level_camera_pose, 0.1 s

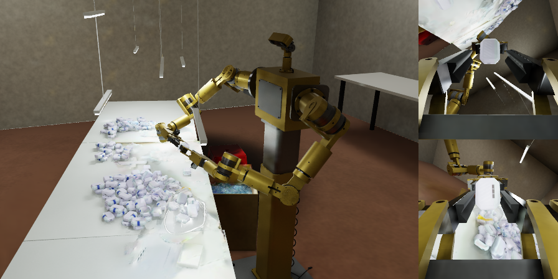R -135 679 1756, 40 -1 -92, -80 -50 -34, 42. L -104 673 1697, -42 6 91, -79 -51 -33, 56. Camera 851, 0 34 94, 100 0 0
R466670689540499408420450466042 L474668674458506591421449467056

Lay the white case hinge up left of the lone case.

R467673689538510408419456462000 L473670673457511590420450468057
